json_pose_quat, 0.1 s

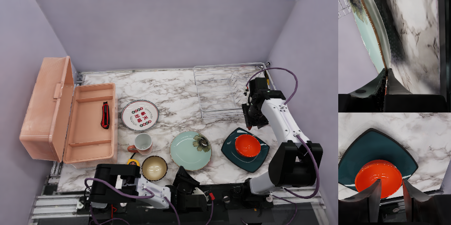R 278 -357 137, 25 -19 -95, 1 -98 20, 34. L 126 -41 34, 80 -35 -48, -41 27 -87, 4. Camera -154 17 924, 55 -1 -84, -3 -100 -1
{"right": {"position": [0.278, -0.357, 0.137], "rotation": [0.099, 0.987, 0.016, 0.124], "gripper": 0.034}, "left": {"position": [0.126, -0.041, 0.034], "rotation": [0.294, -0.441, 0.740, -0.414], "gripper": 0.004}}

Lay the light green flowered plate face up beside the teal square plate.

{"left": {"position": [0.121, -0.058, 0.029], "rotation": [0.270, -0.438, 0.737, -0.439], "gripper": 0.000}}
